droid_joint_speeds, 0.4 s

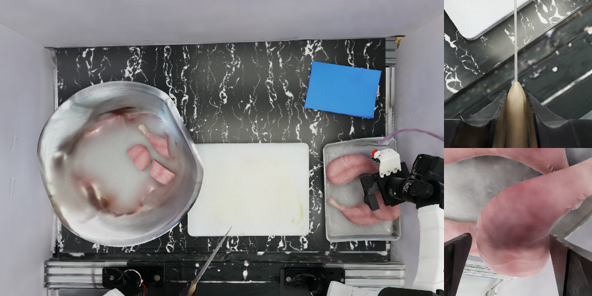R joints -28 115 86 -64 -1 -48, 296 -491 52, -3 1 -100, 36 -93 -2, 87. L joints -111 64 42 -55 -49 -71, 26 92 104, 65 -41 -64, -54 -84 -1, 20. Camera 455 0 852, -2 1 -100, 0 -100 -1

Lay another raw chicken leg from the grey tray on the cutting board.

[0.00, 0.00, 0.00, 0.00, 0.00, 0.00, 0.00, 0.00, 0.00, 0.00, 0.00, 0.00, 0.00, 1.00]
